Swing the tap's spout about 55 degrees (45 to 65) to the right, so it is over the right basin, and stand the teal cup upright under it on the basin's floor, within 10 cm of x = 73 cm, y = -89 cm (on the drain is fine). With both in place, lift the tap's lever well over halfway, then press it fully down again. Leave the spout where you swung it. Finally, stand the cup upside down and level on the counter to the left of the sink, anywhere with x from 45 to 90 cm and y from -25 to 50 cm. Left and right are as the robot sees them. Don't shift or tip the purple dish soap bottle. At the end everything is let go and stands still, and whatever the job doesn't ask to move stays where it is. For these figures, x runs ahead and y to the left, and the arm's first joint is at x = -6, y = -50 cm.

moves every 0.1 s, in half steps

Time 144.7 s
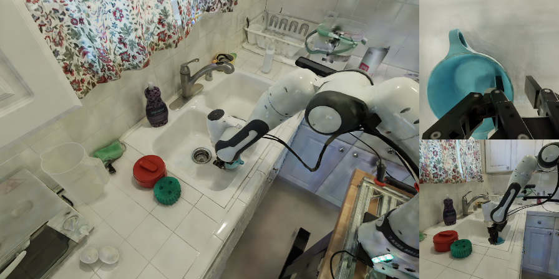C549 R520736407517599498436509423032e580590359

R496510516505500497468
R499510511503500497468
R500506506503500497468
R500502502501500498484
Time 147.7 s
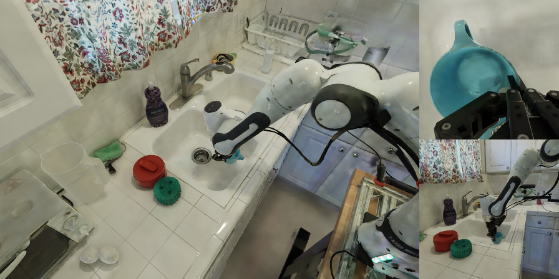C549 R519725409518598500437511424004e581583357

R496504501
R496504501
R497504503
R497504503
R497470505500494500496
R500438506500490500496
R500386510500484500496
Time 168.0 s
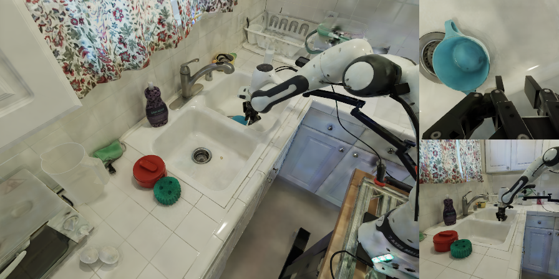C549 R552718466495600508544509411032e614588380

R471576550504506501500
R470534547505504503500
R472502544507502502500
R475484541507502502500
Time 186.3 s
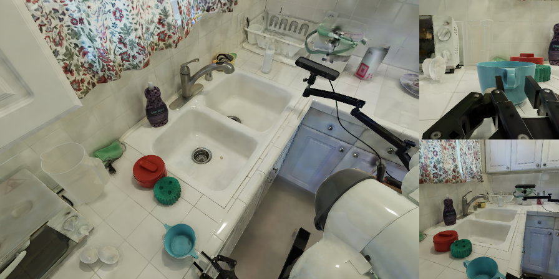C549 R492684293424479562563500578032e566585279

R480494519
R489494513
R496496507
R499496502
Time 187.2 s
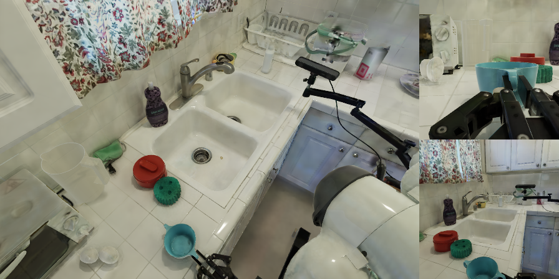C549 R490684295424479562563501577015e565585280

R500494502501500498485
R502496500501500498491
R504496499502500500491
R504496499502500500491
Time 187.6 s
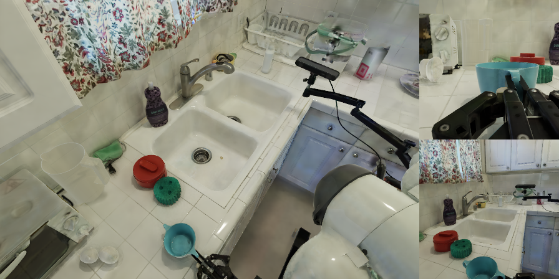C549 R489684295424480562563500577009e565585280

R506496499
R506496499
R504496499
R504496499
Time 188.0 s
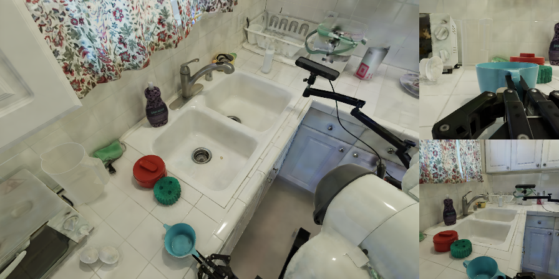C549 R489684295424480562563500577009e565584280

R502472500486500512491
R502446500471502524491
R501448504444502549491
R502458510421504565491
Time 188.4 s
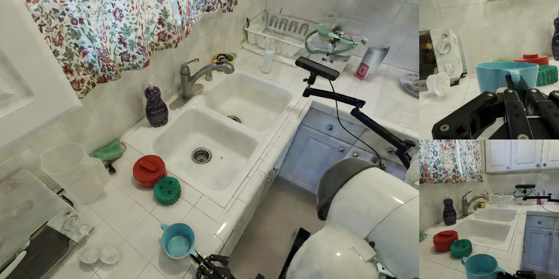C549 R488679294425479563562514578009e566581282

R508476515406506577491
R508490515401508582491
R505498513398510585491
R501504512396510586491
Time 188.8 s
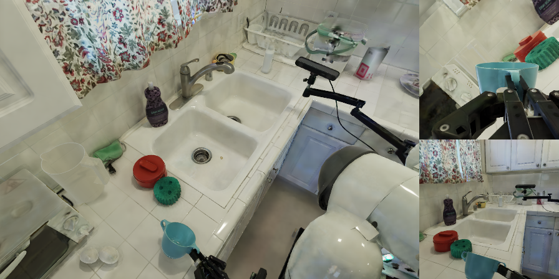C549 R489674295432486572540575552009e566577286

R497508511396512586491
R495512512395510584491
R495514512393510584491
R495514512393510584491
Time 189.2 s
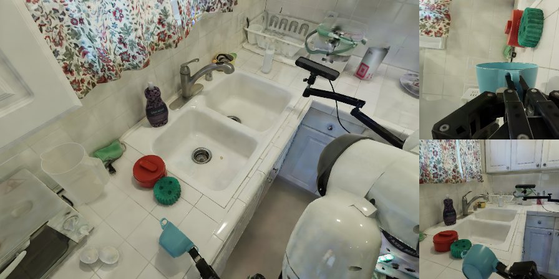C549 R488675295437497577501600504009e567574292

R499514511393510584491
R502514510393510584491
R507518511395510584491
R506522509396508586491
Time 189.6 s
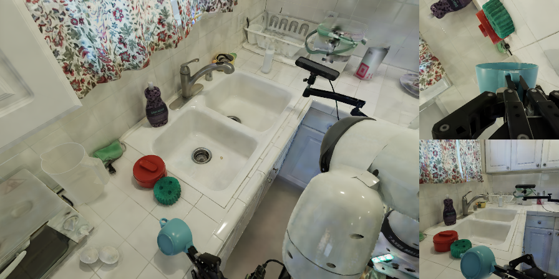C549 R487676296436511576460579454009e568569298

R504526507398508587491
R499528504398506587491
R499540502408504579491
R497550503419504570491
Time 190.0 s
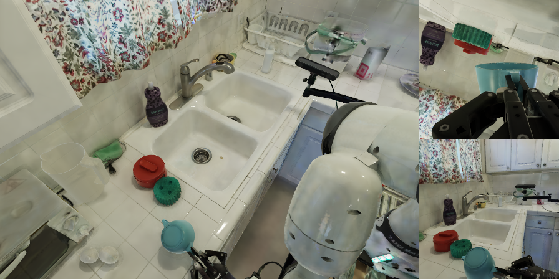C549 R487680296431519569435527428009e569567304

R499560502444504547491
R498568499464504530491
R495570497479504516491e465566523
R491570498488504509491e463572524
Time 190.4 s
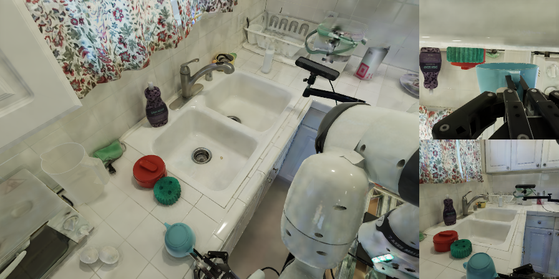C549 R488686296427520565435505425009e568569306

R490554502491506506491
R489540505491508506491
R486526503493508506491
R486516501493508506491
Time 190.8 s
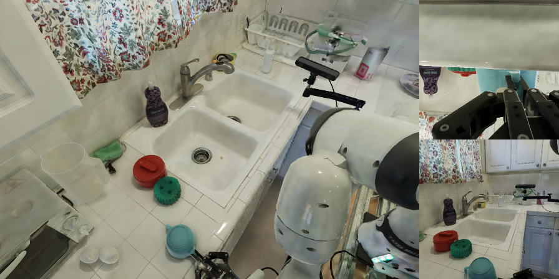C549 R488690296426521564435504424009e566573308

R485514500493508506491
R485514500493508506491
R490516500495508505491
R495516503497506503491
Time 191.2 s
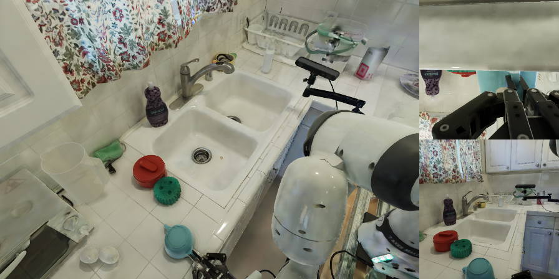C549 R487690296427521565434501425009e565575308

R499514502
R500508502
R502506501
R504506501
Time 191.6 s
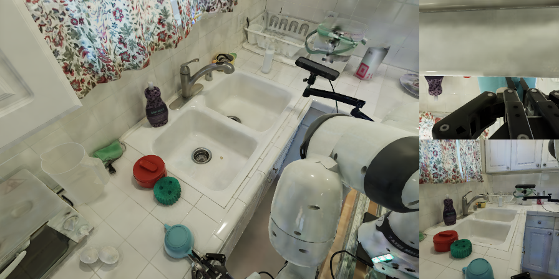C549 R486691296428520567432500427009e564577309

R504506501
R504506501
R504506501
R504506501
R504506501
R504506501
R504506501
R504506501500500498527
R504506501500500498527
R504506501500500498527
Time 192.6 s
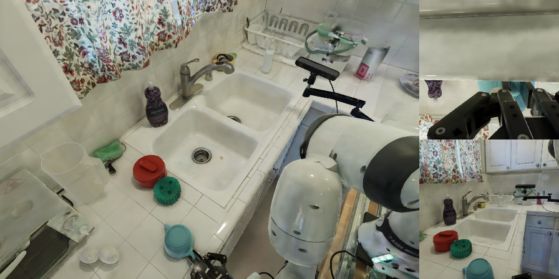C549 R486693296428521566432499426019e564577309

R501496504502500500516
R501492504
R501492504
R501492504
R501492504
R501492504
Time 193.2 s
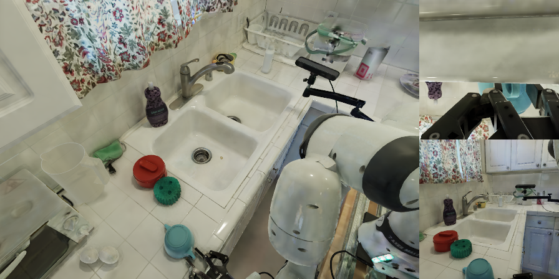C549 R486693296428522566432500426036e564577309

R500492502
R500492500
R502492500
R518484483502500500509
R535476467502500500509
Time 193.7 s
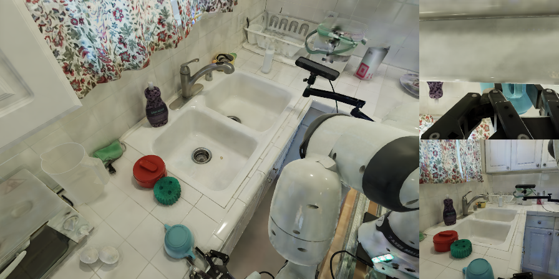C549 R487693297429522567432500427040e564576309

R546442453500500502532
R549410442500498502524e527444500
R543386448501498504540e539428507
R535376458500496502531
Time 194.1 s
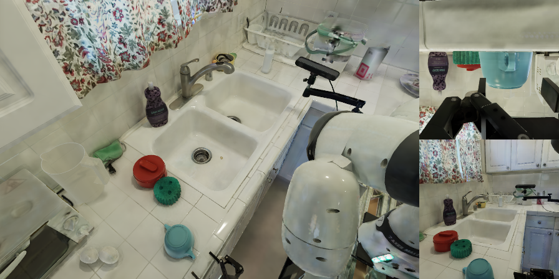C549 R494684289429522567431500427075e567572307

R520406481500496502520
R509438496500498502508
R502468501
R500488500
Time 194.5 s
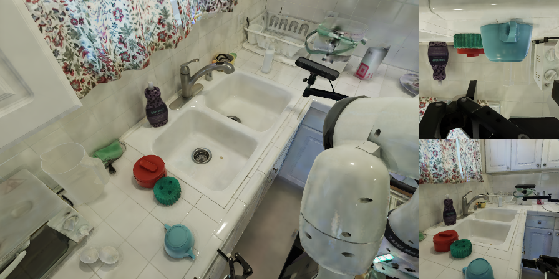C549 R497675288429520567432500427088e571565308

R497494495
R494494493
R494494491
R494494493
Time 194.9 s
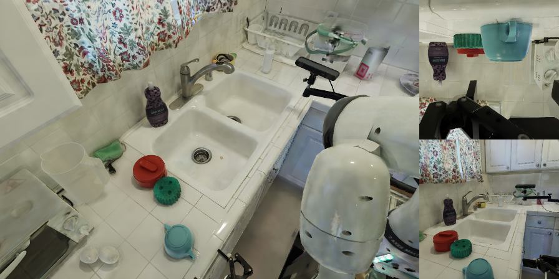C549 R497675288428521567432500427088e571564309

R495496495
R496498499
hold
hold
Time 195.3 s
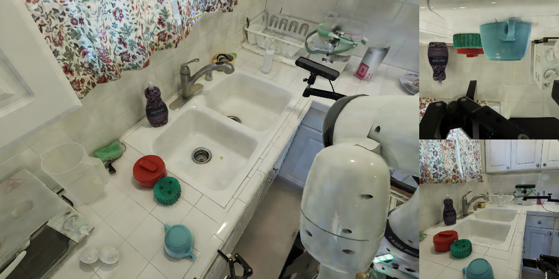C549 R497674288429521567432500427088e571564309

hold
hold
hold
hold
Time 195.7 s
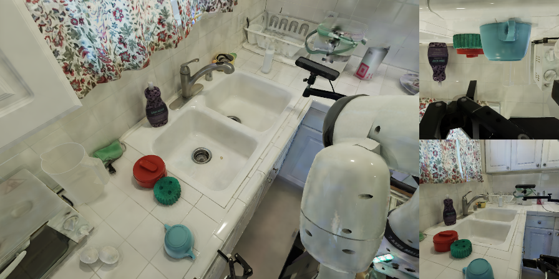C549 R497674287429521567432500427088e571564309

hold
hold
hold
hold
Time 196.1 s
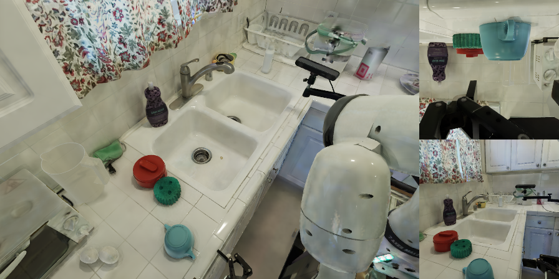C549 R496674287429521567432500427089e571564309

hold
hold
hold
hold
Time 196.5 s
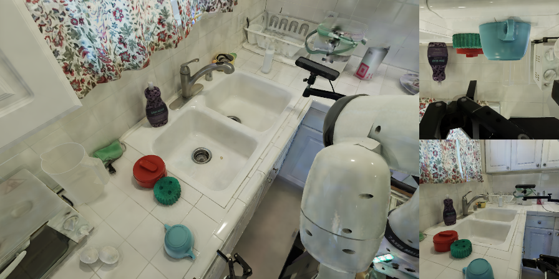C549 R496674287429521567432500427089e571564309

done
